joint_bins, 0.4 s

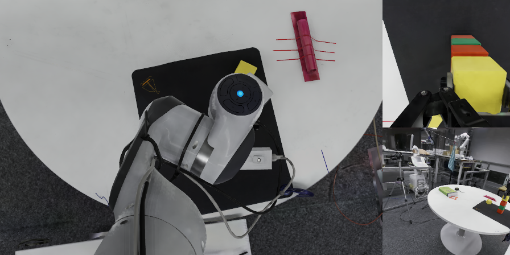R joints -28 -3 -7 -145 0 142 -29, 373 -267 193, 0 -1 -100, 12 99 -1, 51. Camera 216 -175 1153, 18 -2 -98, -13 -99 -1

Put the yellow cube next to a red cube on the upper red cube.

128 129 128 127 128 129 128 32
